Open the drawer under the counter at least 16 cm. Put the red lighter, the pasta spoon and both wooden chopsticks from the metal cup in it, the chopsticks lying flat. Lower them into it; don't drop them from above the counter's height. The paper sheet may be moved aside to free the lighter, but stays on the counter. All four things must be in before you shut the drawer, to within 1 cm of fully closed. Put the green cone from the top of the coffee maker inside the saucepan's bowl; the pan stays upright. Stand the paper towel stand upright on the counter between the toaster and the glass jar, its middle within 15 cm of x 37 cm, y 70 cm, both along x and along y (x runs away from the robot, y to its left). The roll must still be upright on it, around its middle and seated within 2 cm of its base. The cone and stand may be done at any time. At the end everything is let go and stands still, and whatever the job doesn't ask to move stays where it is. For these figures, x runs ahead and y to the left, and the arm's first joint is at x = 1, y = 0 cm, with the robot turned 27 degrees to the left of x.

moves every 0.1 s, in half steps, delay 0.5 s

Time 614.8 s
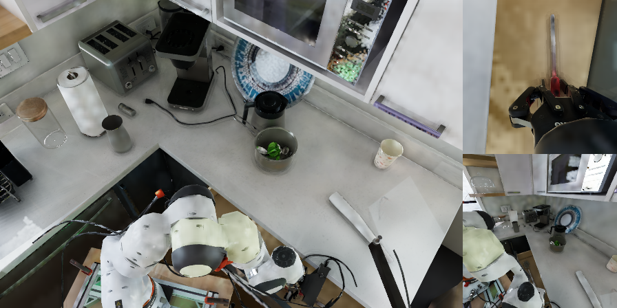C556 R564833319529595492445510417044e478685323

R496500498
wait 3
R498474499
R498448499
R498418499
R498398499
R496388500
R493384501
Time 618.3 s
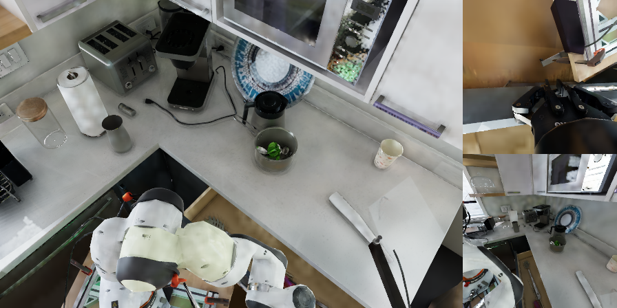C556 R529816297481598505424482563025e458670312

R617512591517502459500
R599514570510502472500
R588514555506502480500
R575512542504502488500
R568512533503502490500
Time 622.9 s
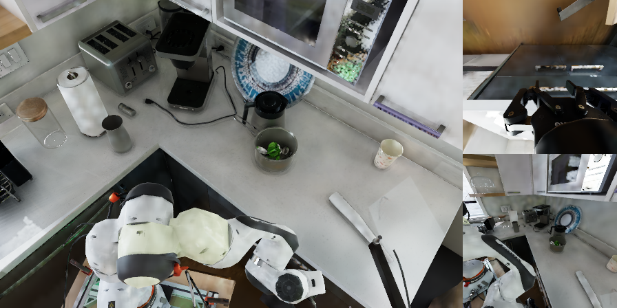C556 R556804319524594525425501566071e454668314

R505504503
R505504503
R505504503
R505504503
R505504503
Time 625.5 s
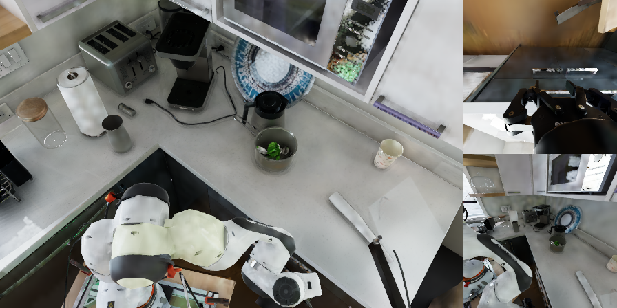C556 R553804318522594526424499565071e452668313

done
